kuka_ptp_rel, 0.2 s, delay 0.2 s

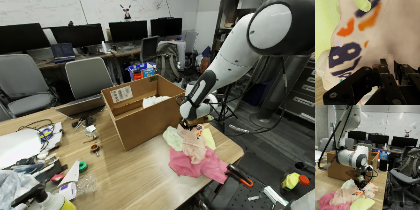R joints -16 33 0 -127 -3 161 14, 516 -146 40, 0 0 -100, 47 88 0, 9. Camera 177 342 677, 65 -48 -59, -63 -78 -6

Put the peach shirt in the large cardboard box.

PTP_REL {A1 -0.05, A2 -2.63, A3 0.12, A4 -0.75, A5 0.10, A6 -1.93, A7 -0.07}
GRIP(0.2)
